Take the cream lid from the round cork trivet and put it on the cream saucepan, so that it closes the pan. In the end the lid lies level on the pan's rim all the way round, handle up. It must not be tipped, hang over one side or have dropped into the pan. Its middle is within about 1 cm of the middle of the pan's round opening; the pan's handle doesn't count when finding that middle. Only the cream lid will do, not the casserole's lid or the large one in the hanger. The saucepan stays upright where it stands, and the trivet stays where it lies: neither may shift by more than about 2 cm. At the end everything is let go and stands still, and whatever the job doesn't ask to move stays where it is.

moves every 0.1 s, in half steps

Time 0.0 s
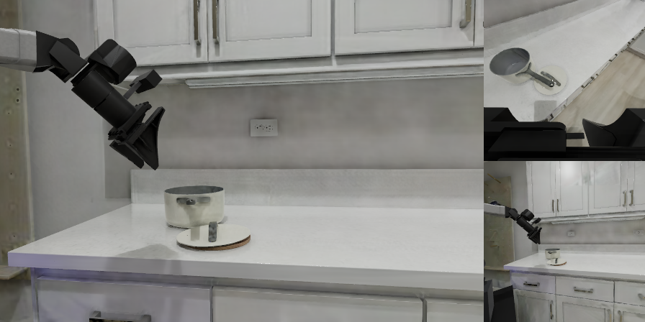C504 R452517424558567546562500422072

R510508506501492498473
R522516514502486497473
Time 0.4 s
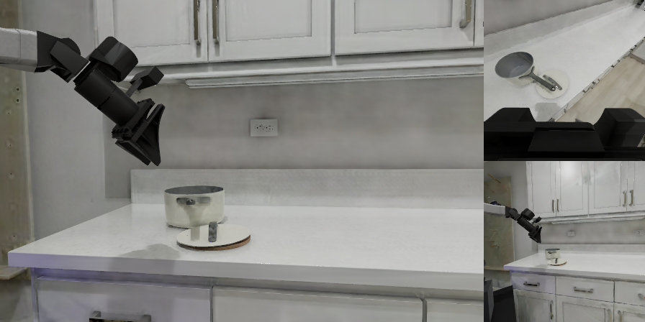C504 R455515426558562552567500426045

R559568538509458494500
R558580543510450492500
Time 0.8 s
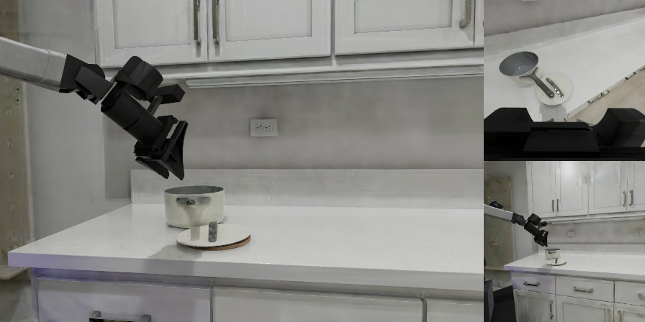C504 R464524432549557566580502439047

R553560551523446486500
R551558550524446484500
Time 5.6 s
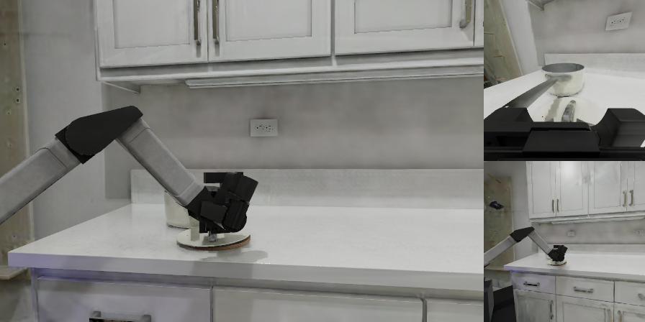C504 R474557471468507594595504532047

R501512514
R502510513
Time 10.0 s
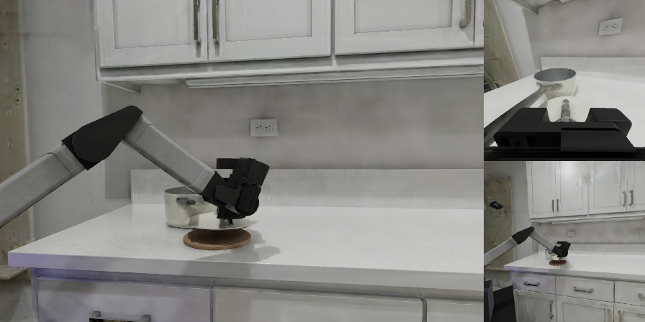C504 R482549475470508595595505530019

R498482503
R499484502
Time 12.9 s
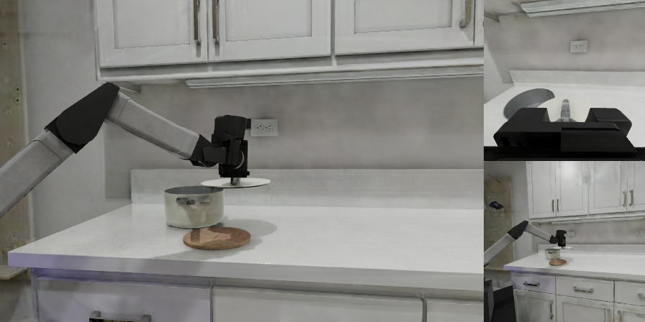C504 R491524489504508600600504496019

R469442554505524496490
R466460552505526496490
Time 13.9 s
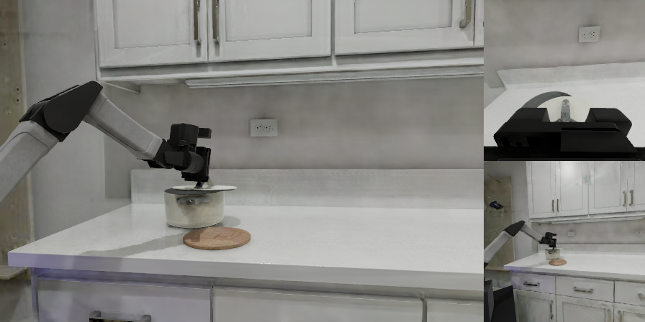C504 R466531511519516597598506480019

R480434537519518484490
R486438531518516485490
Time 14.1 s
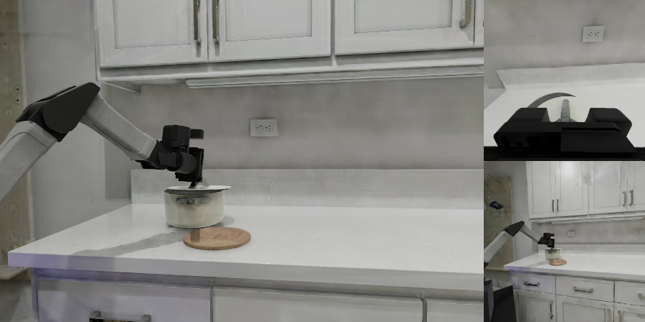C504 R462532514520516597598505479019

R493438526518516485490
R493440526518516485490
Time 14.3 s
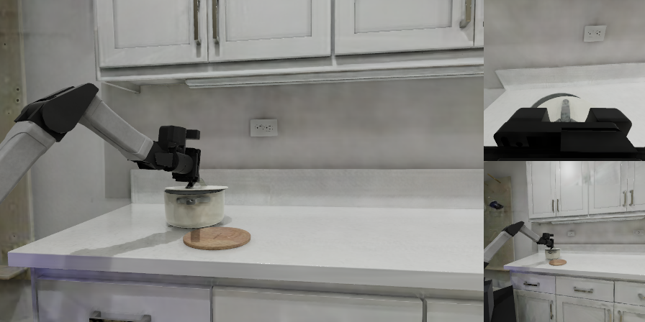C504 R460532516522516596597505477019

R498440522518516485490
R494442522520512487490
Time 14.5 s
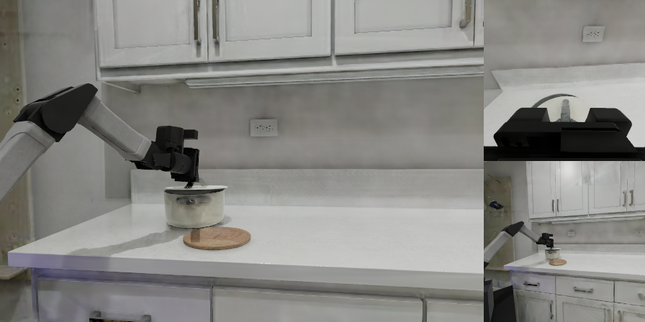C504 R459532517525515596597504475019

R494444522519510488490
R495444520519508488490
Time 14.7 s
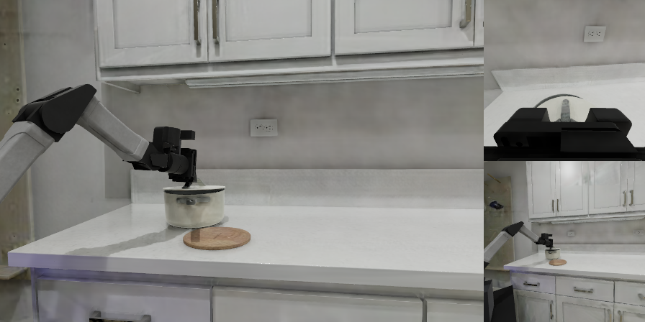C504 R457532518525515596597504474019

R497444520519508488490
R500446519519510488490
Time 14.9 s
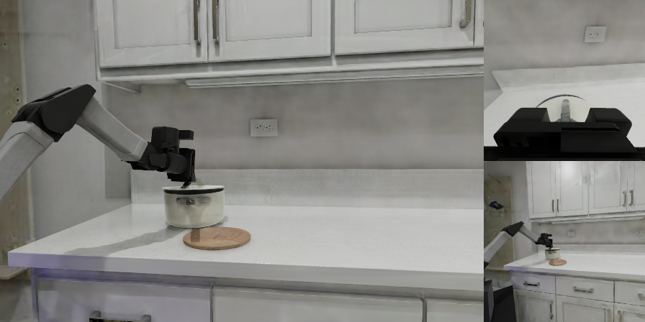C504 R457532519526515595596503473019

R497448520519510488490
R501450517518508490490
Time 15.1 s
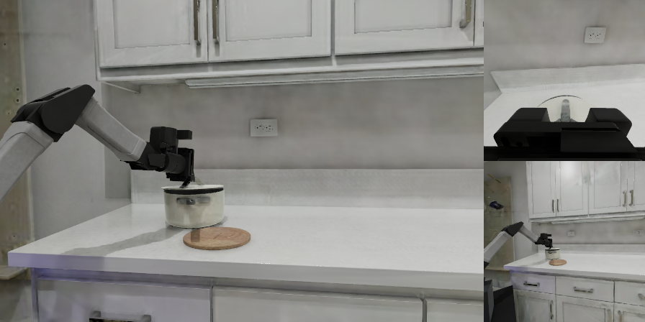C504 R456532519527515595596503473019

R503450514518506490490
R507452511516506489490
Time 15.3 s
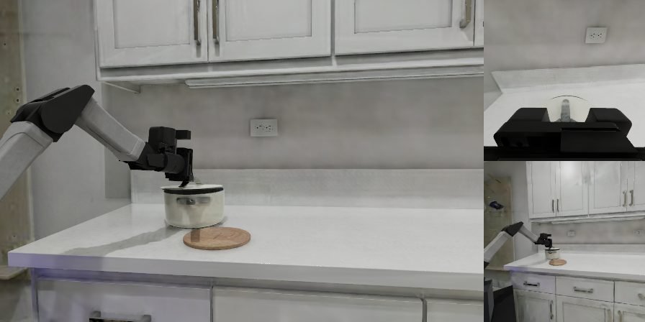C504 R455532520527515595596503473019

R511452509516506489490
R511452509516506489490
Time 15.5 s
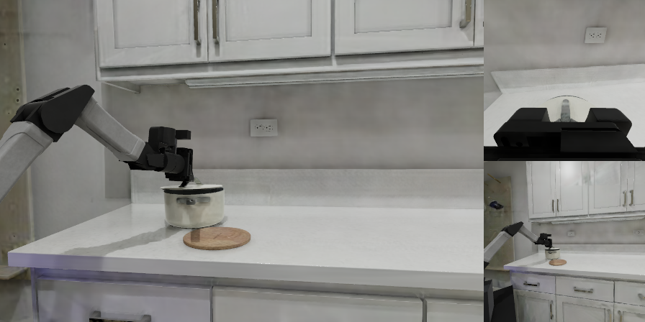C504 R455532520527514595596503472019

R511452509516506489490
R508454510515504491490
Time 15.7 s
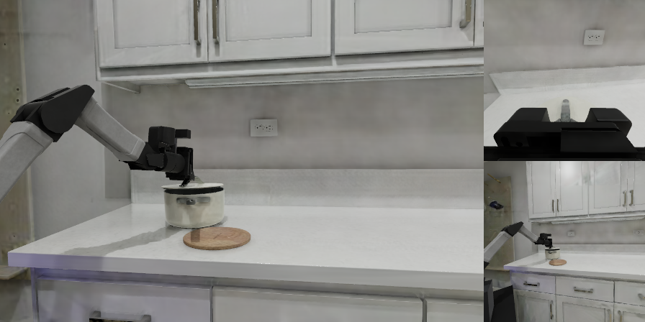C504 R456530520529512595596502471019

R506460509514504492490
R502466508511502493490
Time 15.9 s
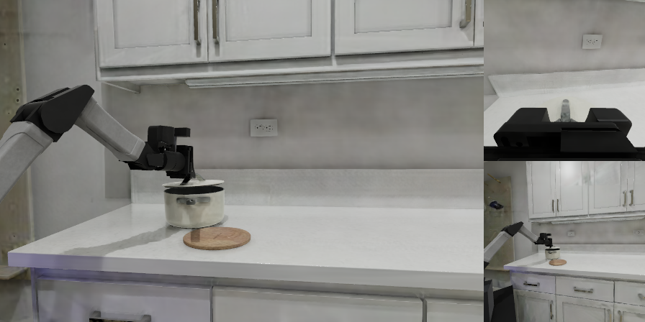C504 R457528520530509595595501470019

R501474506508500495490
R500484504
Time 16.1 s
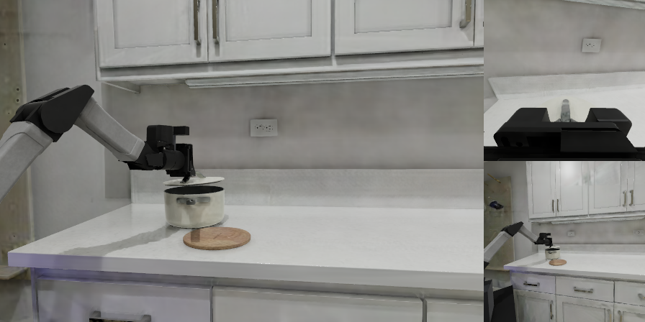C504 R456527521530507595595501470019

R500490500
R500492500
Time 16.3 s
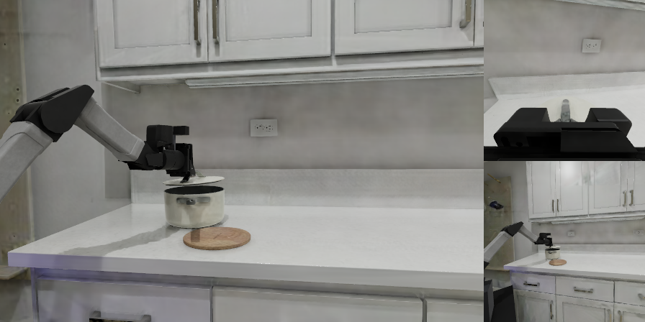C504 R456526521530507595595501470019

R500494500
R500494500
R500494500
R500494500
R500494500
R500494500
R500494500
R500494500
R500494500
R500494500
R502494501
R502494501
R502496501
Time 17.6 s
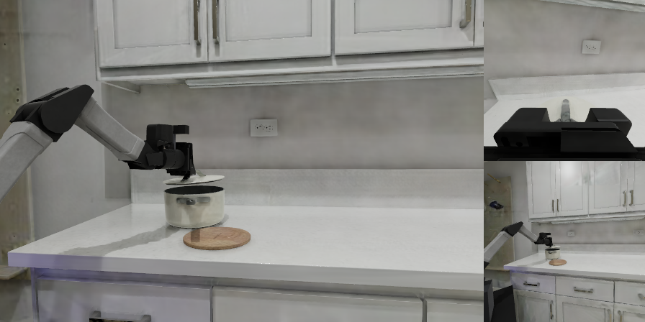C504 R457525521530506595595501470019

hold
R501504498
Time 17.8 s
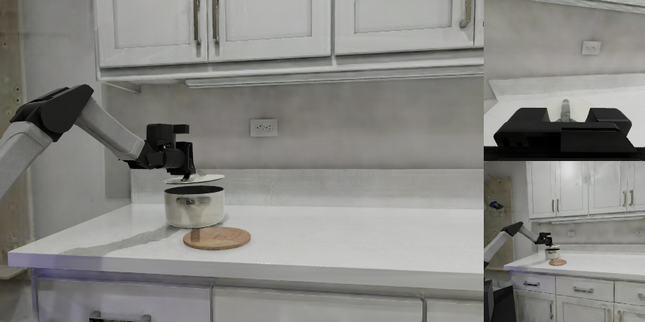C504 R457525521530506595595501470019

R499504497
R499506497
R498510499
R497512501
R497524501496500502490
R498534503493500503490
R498534503493500503490
R498542503492500505490
R498548503492500505490
R498554503491500506490
R498556503490500505490
R498562503490500505490
R497568505489500507490
R497570505489500507490
R498570503489500507490
R500570504489500507490
R500570504489500507490
R497570505489500507490
R498570503489500507490
R500570504489500507490
R498568503489500507490
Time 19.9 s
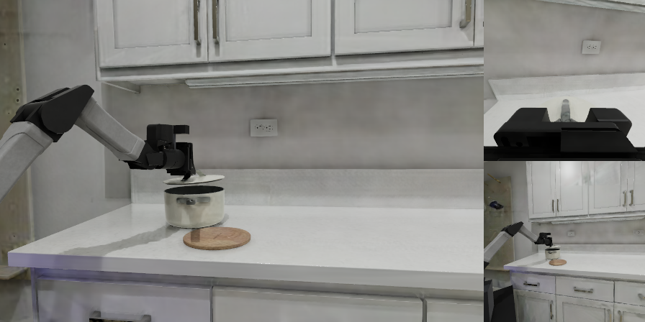C504 R457527521530507595595501470019

R498564503490500505490
R498548503492500505490
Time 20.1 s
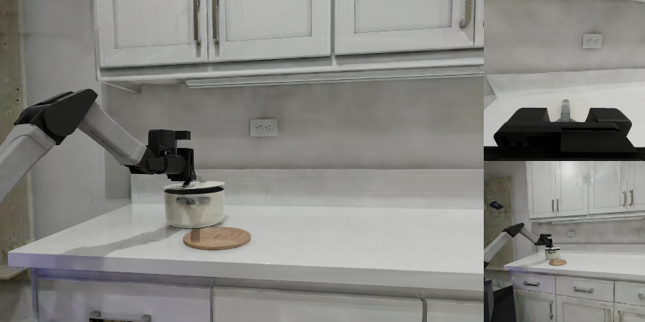C504 R457532522530510595595502470019

R497524501
R497504501
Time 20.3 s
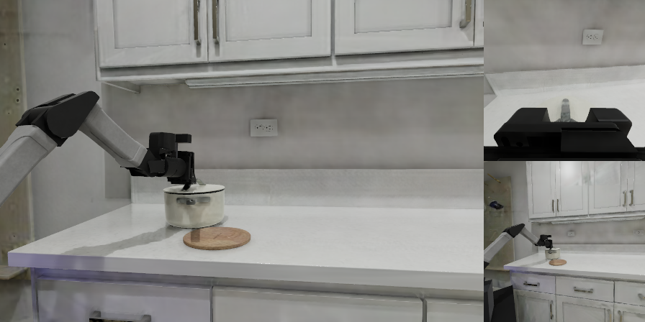C504 R457534522530511595595502470019

hold
hold
